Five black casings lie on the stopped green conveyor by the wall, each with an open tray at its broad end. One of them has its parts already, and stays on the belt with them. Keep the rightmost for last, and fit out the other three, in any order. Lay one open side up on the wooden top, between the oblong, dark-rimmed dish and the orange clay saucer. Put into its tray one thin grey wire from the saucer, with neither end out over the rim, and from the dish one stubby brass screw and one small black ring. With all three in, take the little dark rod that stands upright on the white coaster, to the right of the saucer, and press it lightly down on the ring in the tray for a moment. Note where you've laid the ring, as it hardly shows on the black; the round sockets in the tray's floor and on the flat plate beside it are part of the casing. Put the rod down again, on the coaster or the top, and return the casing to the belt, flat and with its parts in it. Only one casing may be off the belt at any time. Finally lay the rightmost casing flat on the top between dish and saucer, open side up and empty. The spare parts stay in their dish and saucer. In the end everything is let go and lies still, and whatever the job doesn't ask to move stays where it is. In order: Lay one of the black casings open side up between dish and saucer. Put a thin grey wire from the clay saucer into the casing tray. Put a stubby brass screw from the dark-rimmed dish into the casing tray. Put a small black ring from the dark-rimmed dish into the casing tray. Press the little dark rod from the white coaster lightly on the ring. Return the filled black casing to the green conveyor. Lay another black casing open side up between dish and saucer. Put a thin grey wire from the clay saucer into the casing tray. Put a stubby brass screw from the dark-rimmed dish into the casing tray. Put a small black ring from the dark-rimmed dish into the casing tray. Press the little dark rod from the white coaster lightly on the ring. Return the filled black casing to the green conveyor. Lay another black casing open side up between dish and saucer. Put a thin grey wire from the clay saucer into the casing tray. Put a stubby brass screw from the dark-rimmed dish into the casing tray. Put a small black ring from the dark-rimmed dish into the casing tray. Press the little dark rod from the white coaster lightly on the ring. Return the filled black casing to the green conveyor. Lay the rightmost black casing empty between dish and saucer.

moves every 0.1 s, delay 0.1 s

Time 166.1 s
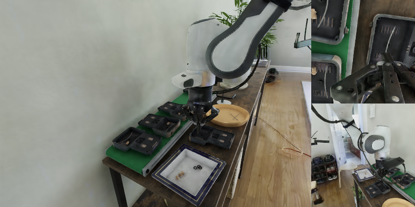C525 R532591379500600500589500454001e608449331

hold
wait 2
R501505500
R501509500
R501512501
R500513501500499500500
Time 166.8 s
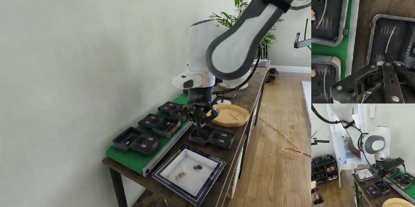C525 R533592379501600500589499453001e608450332

R499511501
R499509500
R498506500
R498504500
R498502501
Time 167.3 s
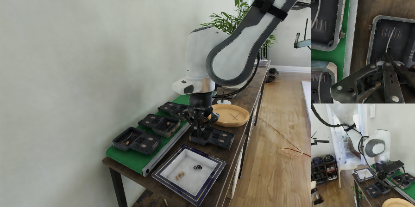C525 R533596379501600500589499454001e607452333

hold
hold
hold
hold
hold
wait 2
